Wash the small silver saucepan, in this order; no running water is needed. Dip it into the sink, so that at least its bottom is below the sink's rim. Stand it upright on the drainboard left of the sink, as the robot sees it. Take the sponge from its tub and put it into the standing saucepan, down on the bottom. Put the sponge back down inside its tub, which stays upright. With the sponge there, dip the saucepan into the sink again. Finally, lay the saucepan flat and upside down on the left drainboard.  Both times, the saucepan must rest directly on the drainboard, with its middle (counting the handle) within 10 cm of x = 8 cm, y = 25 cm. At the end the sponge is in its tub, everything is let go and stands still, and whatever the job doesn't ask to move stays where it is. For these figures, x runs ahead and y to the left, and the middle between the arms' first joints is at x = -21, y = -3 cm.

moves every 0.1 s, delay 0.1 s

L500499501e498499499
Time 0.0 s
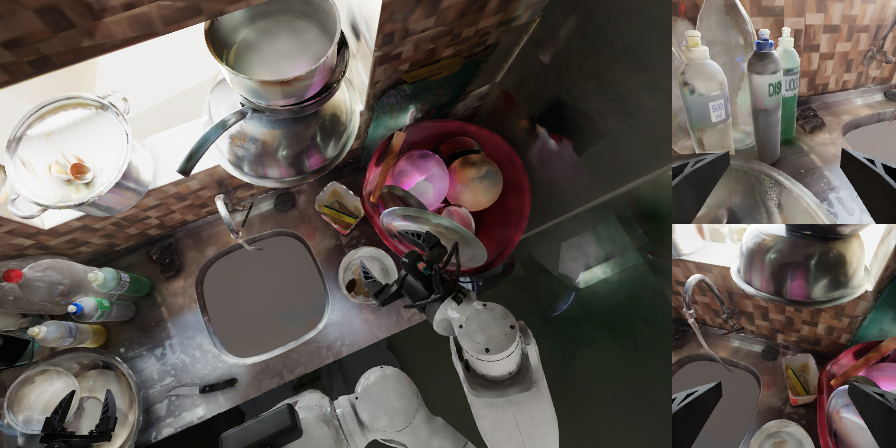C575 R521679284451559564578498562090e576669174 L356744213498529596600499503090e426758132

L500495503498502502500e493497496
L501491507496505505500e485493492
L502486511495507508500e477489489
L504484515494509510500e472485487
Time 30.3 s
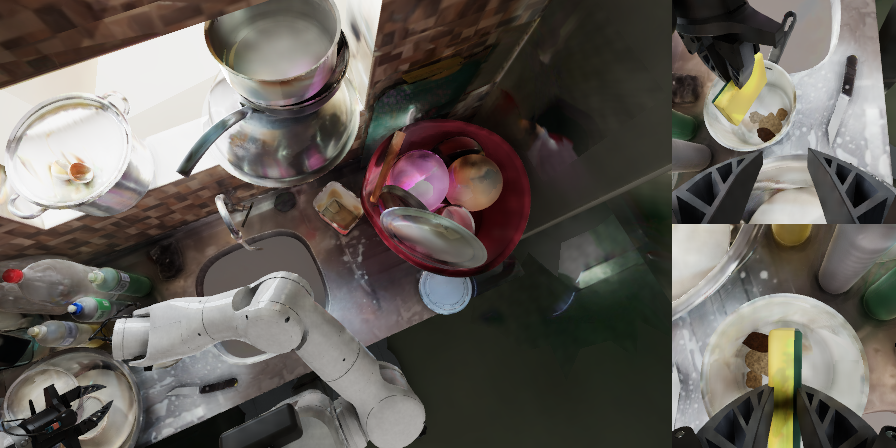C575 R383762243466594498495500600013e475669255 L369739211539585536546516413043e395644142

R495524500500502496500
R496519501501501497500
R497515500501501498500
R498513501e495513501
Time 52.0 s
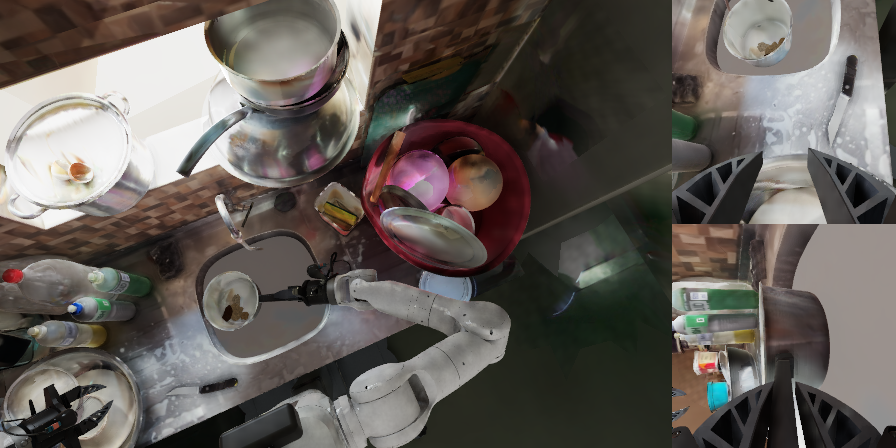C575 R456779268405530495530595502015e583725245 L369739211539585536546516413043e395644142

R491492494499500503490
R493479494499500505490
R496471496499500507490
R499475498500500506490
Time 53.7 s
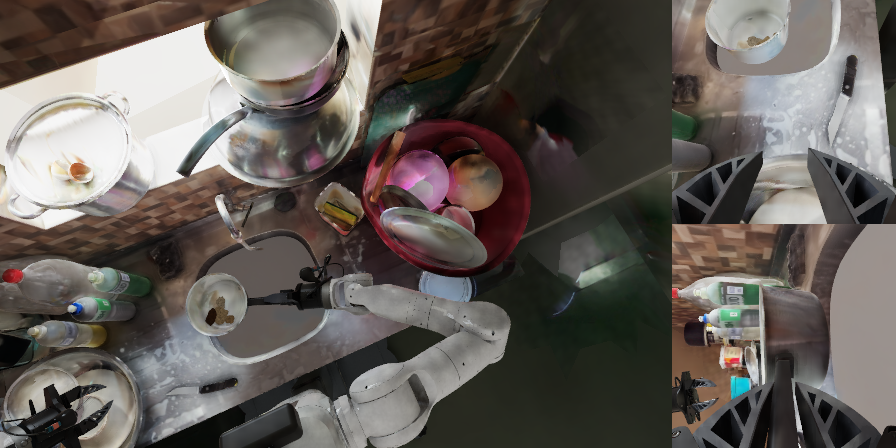C575 R450768265402519495518598508015e583726245 L369739211539585536546516413043e395644142

R475492486517496504490
R475491486518496503490
R475491487519497503490
R475494486519497503490
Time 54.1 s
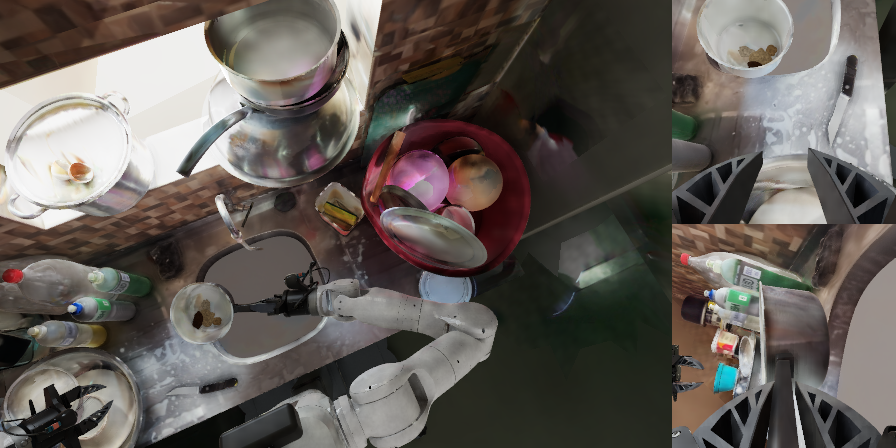C575 R441766260401516495514593534015e579734246 L369739211539585536546516413043e395644142

R475495485519496503490
R475496486519497503490
R475497486519497503490
R475498485519497503490
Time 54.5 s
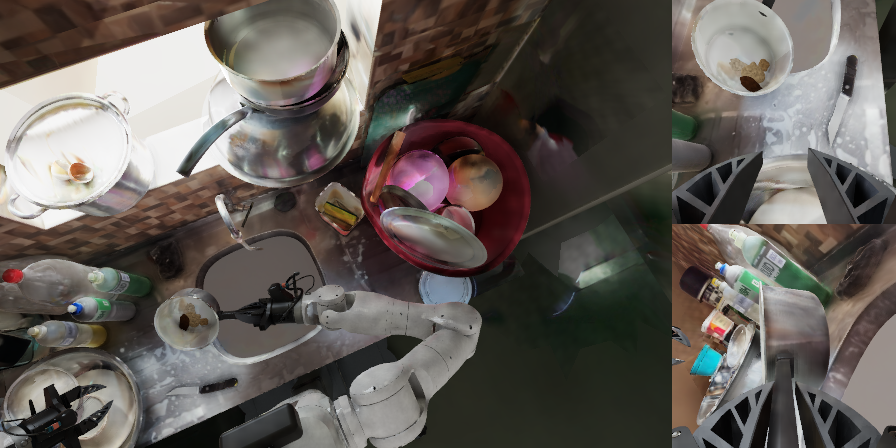C575 R432765255401515495509580560015e572741246 L369739211539585536546516413043e395644142

R476499488519497503490
R478501489519497503490
R481501491519497503490
R484501491519497503490
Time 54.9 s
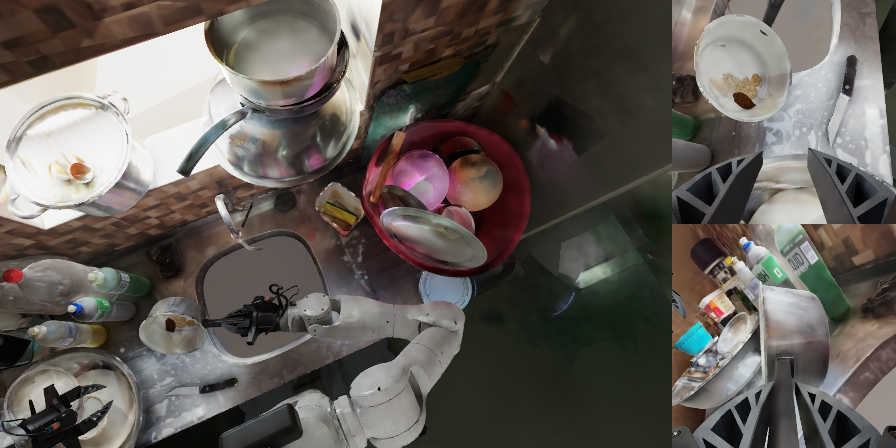C575 R423766251401513494504559580015e565748248 L369739211539585536546516413043e395644142

R485501493520498503490
R485501493519498502490
R488501494519498502490
R491500495520498503490
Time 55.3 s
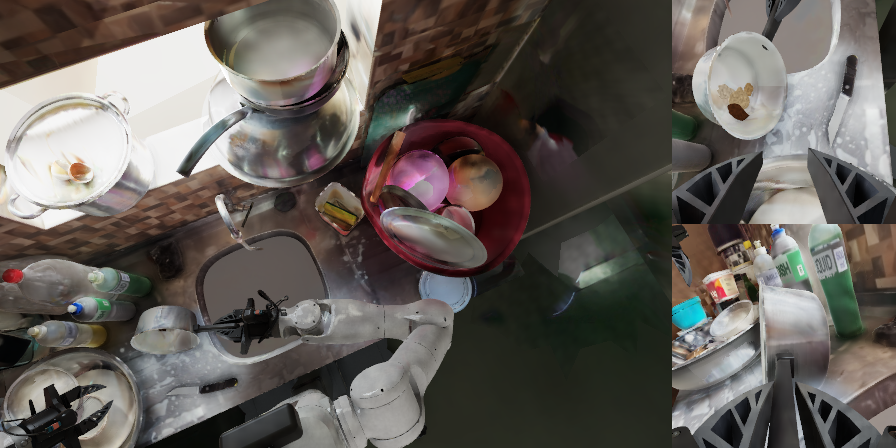C575 R417767248401512494499534594015e560750249 L369739211539585536546516413043e395644142

R493499496519498503490
R493496497519498503490
R494494498520498503490
R495493498520498503490
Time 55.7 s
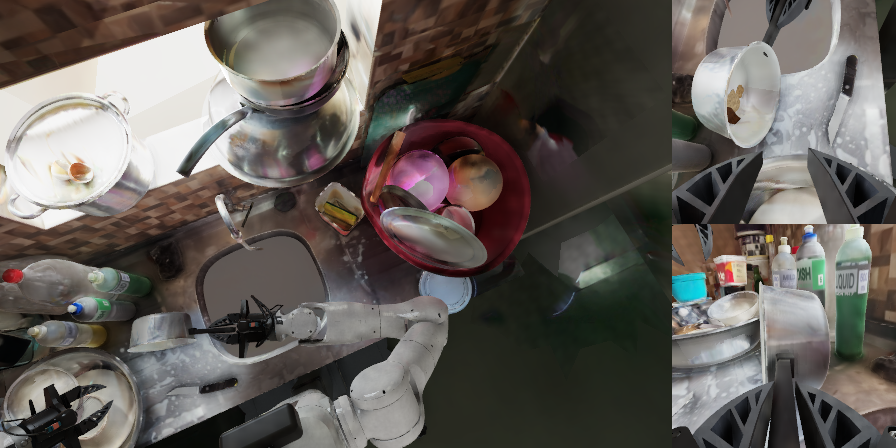C575 R415767246401511495495505600015e558751251 L369739211539585536546516413043e395644142

R495493498519498503490
R496493497519498503490
R496495497520498503490
R497496497520498503490
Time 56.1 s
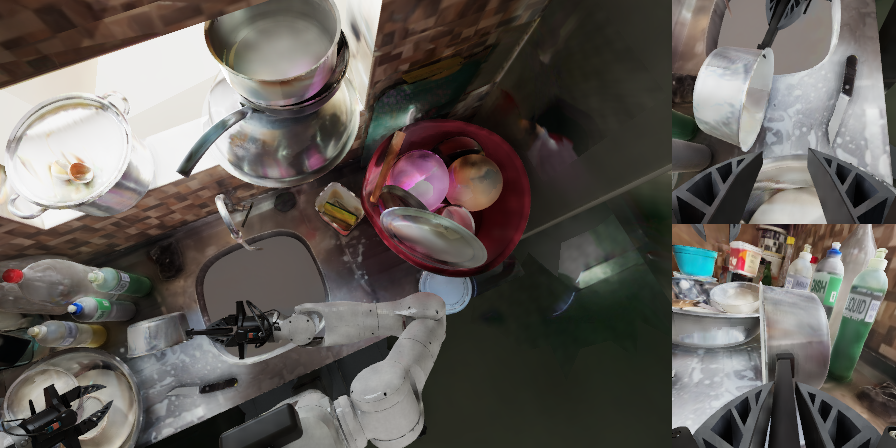C575 R413766246401510495492476597015e557750253 L369739211539585536546516413043e395644142

R497497498520498503490
R497499499520499503490
R497501500519499503490
R498502499519498503490
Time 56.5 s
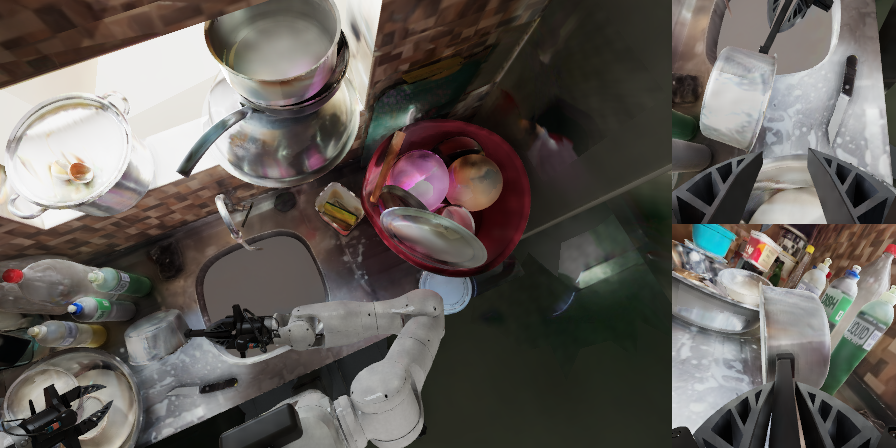C575 R413767245401509495491446583015e555749255 L369739211539585536546516413043e395644142

R499503500520498503490
R499503499520499503490
R499505500520499503490
R499506500520499503490
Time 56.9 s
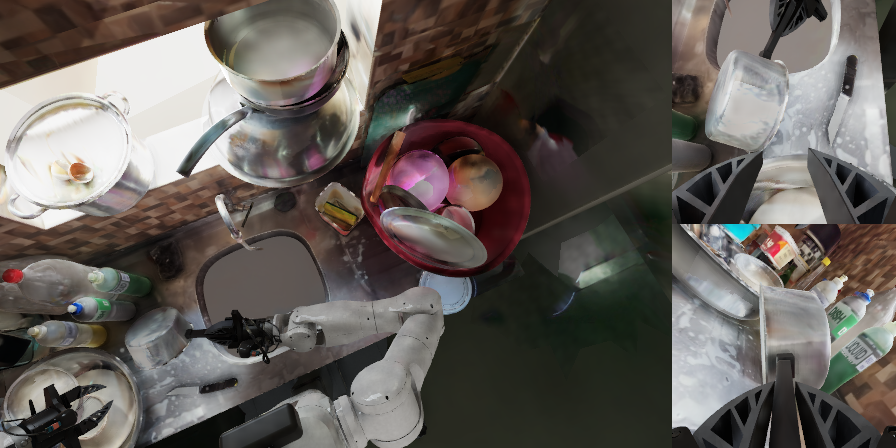C575 R413769245400507495491426566015e555748257 L369739211539585536546516413043e395644142

R499507500519499503490
R499508499519499503490
R499509500520499503490
R499509500520499503490
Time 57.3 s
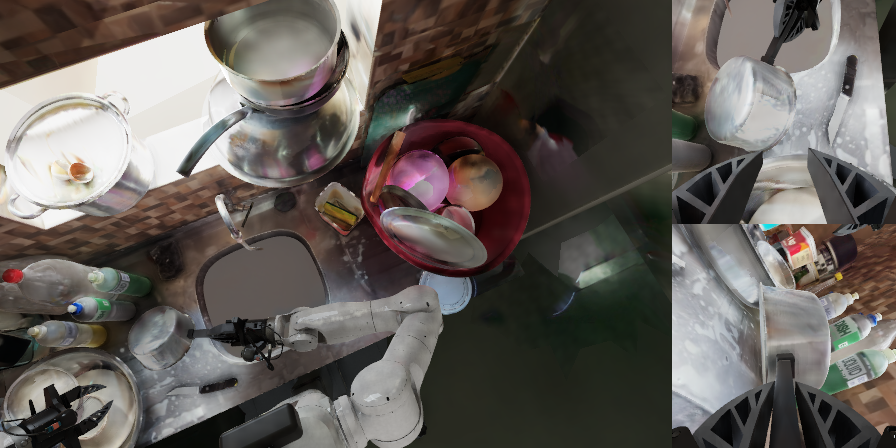C575 R413773245400506495493409542015e554748258 L369739211539585536546516413043e395644142

R498508499520499502490
R498508499519499502490
R499505499519499503490
R499505500520499503490
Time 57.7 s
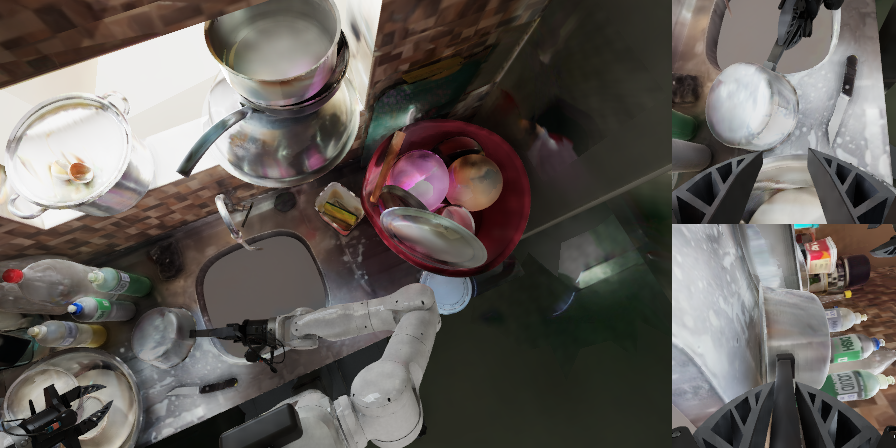C575 R413777245400505495494401510015e552748259 L369739211539585536546516413043e395644142

R499503499512499502514
R499502499503499500511
R500504499500500498521
R500505499500500498513
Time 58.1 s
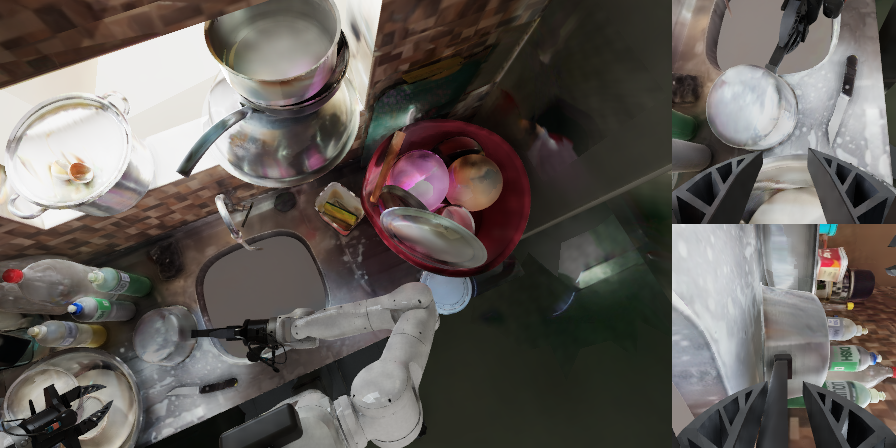C575 R412779246400506495494400500029e551748259 L369739211539585536546516413043e395644142

R500505499500500498521
R500506499501500498515
R500507499501500497521
R501508499500500497515
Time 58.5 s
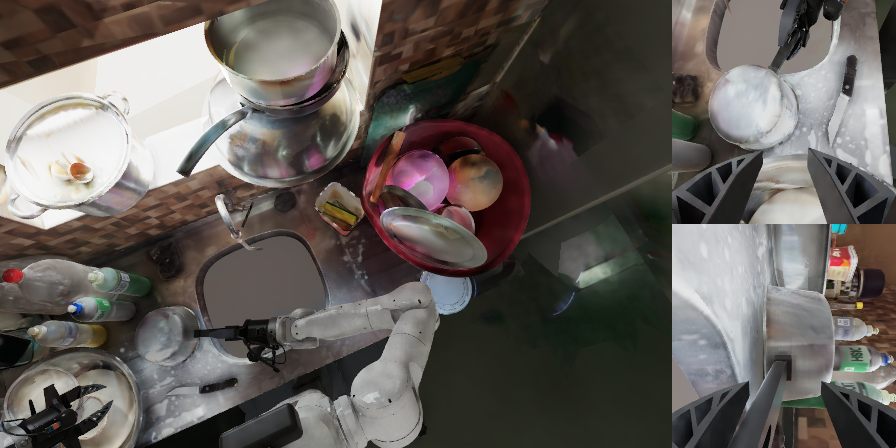C575 R413782245401510495490400500055e551748259 L369739211539585536546516413043e395644142

R501507500500500497521
R500508499500500497514
R500506500501500497507
R500503500
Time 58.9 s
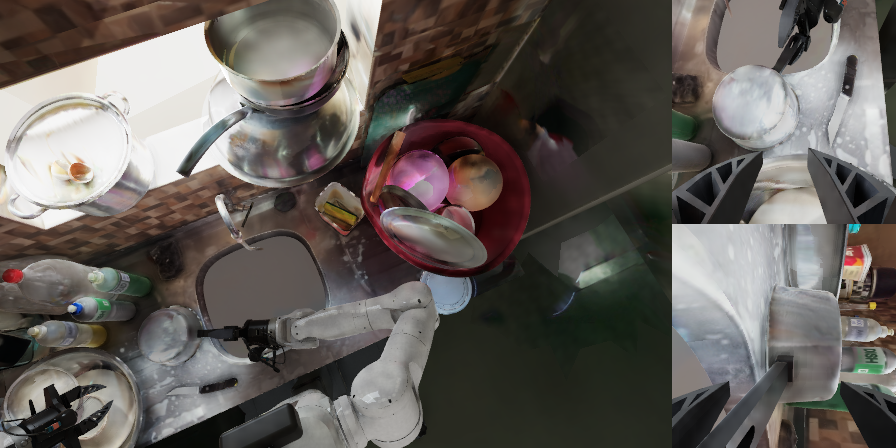C575 R413785245401515495485401500079e551748260 L369739211539585536546516413043e395644142

R500501499500499500511
R500503498500499499511
R500505500500500498506
R500505500
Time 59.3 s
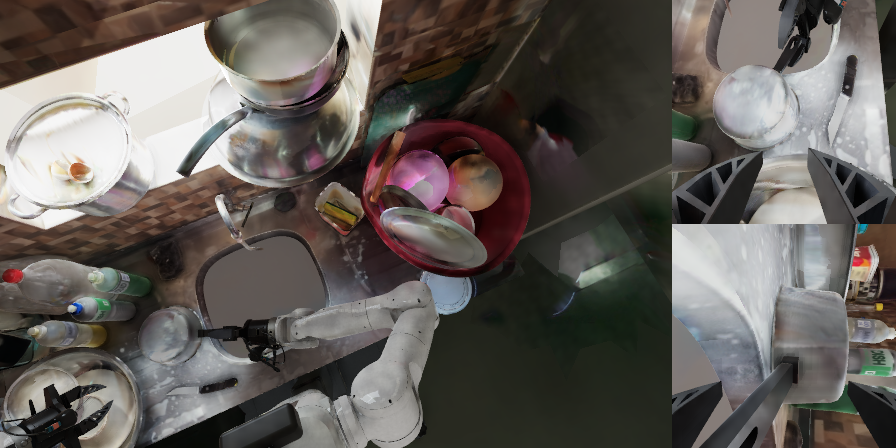C575 R413787245402517495483402499089e550748260 L369739211539585536546516413043e395644142

R500504499500500499500
R500502499
hold
hold
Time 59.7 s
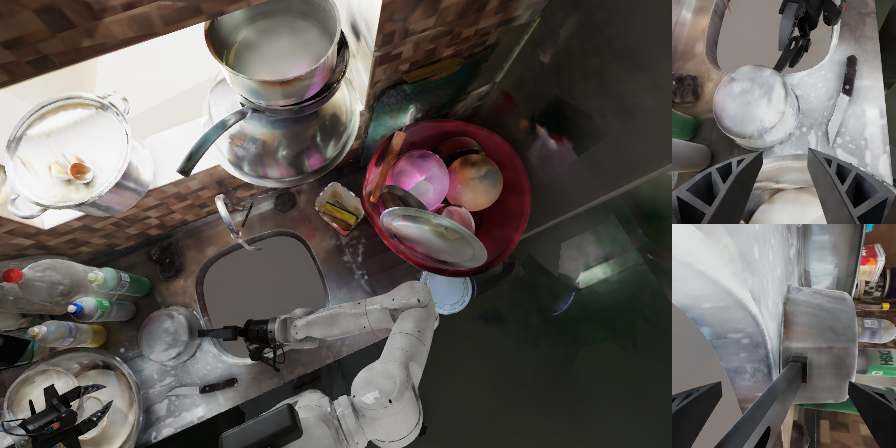C575 R413788246402519495481402499090e550748260 L369739211539585536546516413043e395644142

hold
R502499505
R504499511500502500500
R508500521501503499500
R510499525501504500500
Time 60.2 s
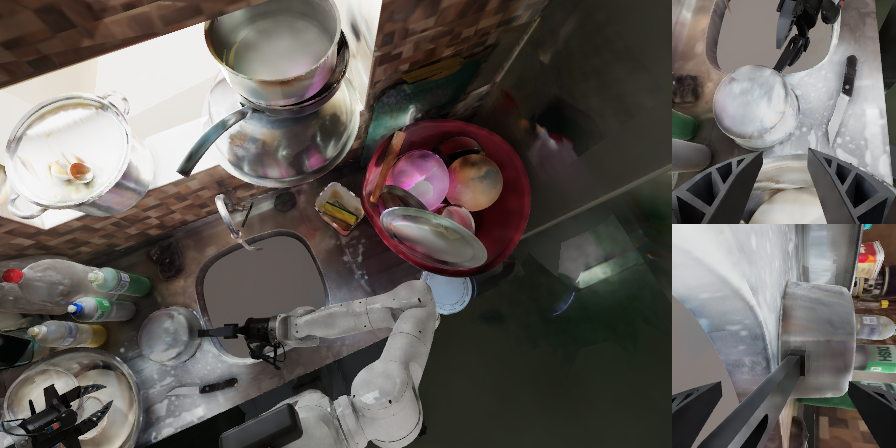C575 R414788248402519496481402500090e551747260 L369739211539585536546516413043e395644142

R508491521501504501500
R506486515500503500500
R503479508500503501500
R502476504
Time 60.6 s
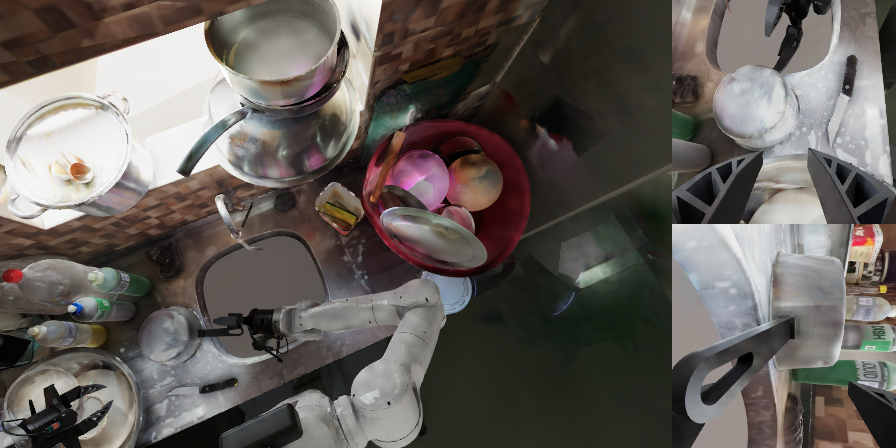C575 R417783255402518502482402500090e555744261 L369739211539585536546516413043e395644142

R501480500500501501500
R500483502
R501491501
R501496502
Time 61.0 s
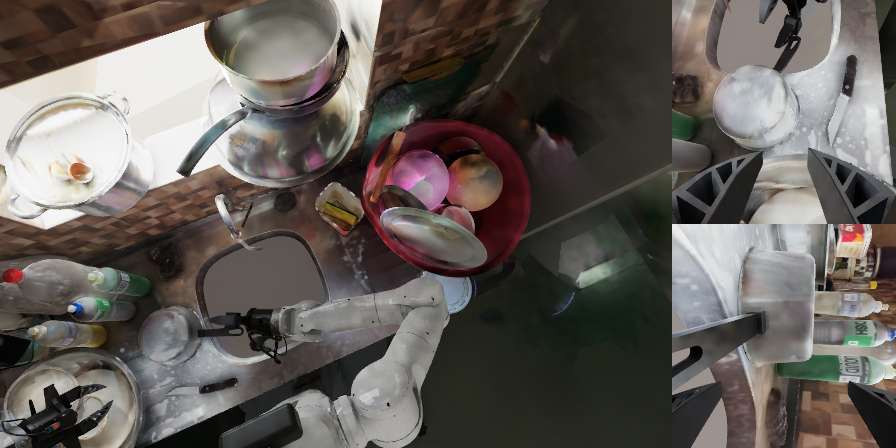C575 R417777255402517502483402501090e556742262 L369739211539585536546516413043e395644142

R501500502
R501500502
R501500502
hold
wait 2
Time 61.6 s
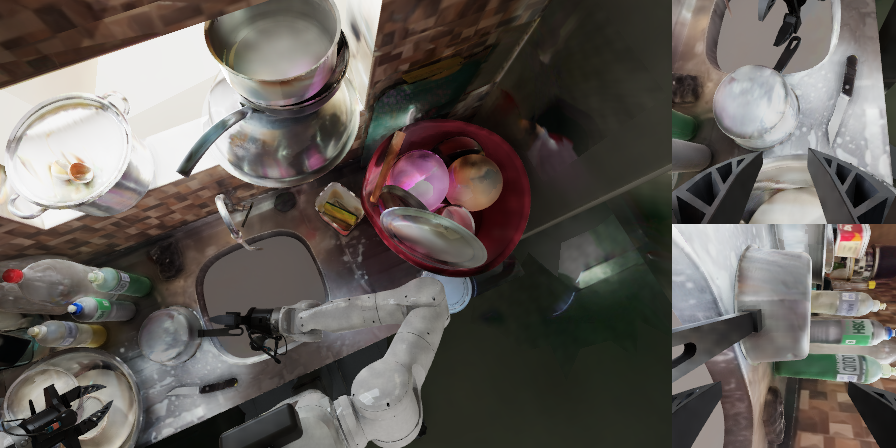C575 R417776255402517503483402500090e556742262 L369739211539585536546516413043e395644142

hold
R499495501500502501500
R499490502500502502500
R499482502500502504500
R499478504500503505500
R498480503500503504500
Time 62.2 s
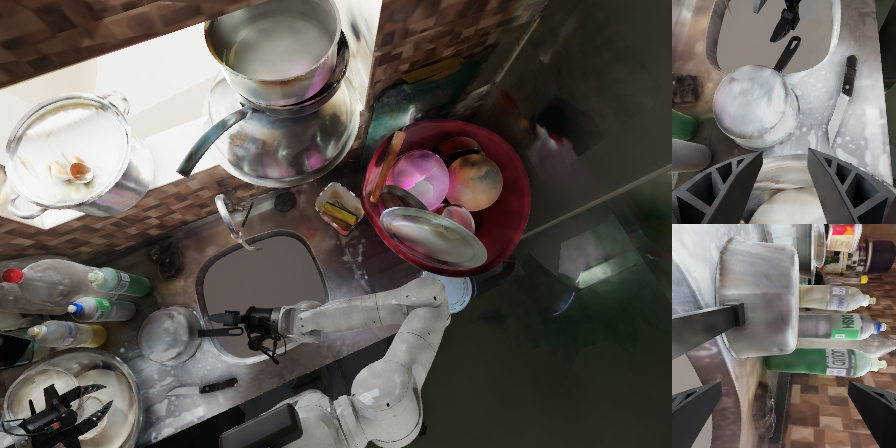C575 R417771257401514506486401501090e557742262 L369739211539585536546516413043e395644142

R499485501500502503500
R499493500
hold
hold
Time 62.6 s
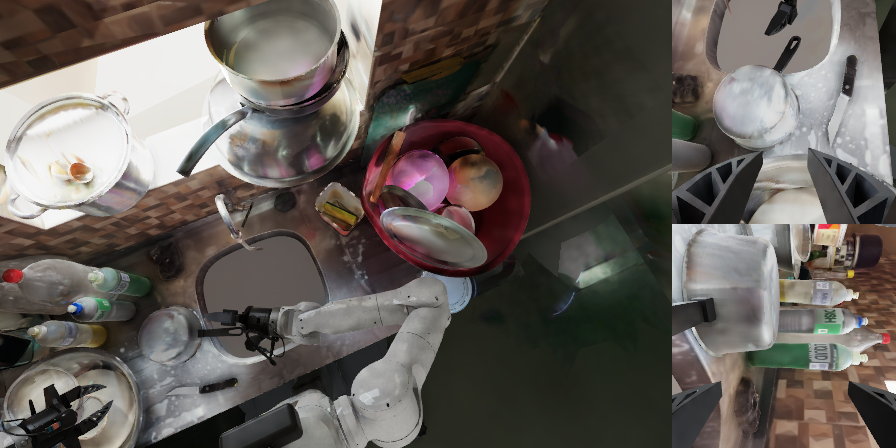C575 R416766257401510508490401501090e557741262 L369739211539585536546516413043e395644142

hold
hold
hold
hold
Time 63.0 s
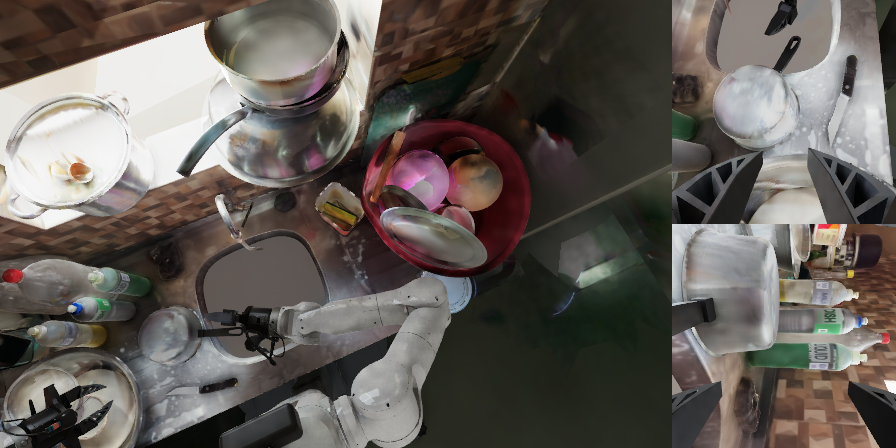C575 R416766257401510508490401501090e557741262 L369739211539585536546516413043e395644142

hold
hold
hold
hold
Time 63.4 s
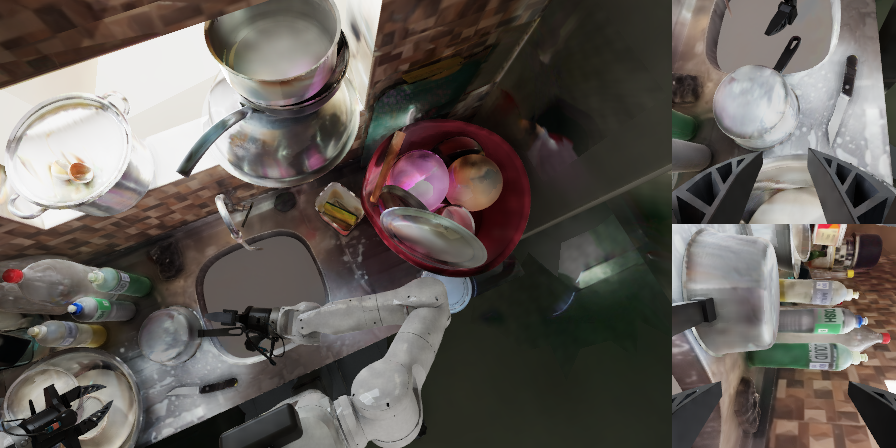C575 R416766257401510508490401501090e557741262 L369739211539585536546516413043e395644142

hold
hold
hold
hold
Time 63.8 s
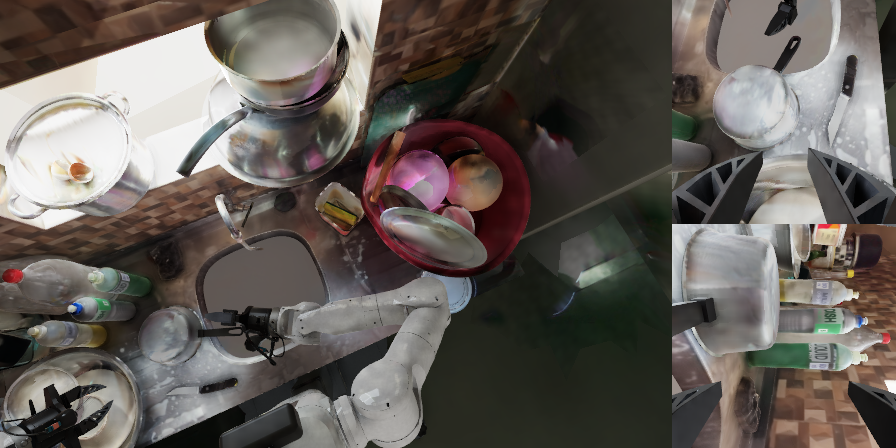C575 R416766257401510508490401501090e557741262 L369739211539585536546516413043e395644142

done
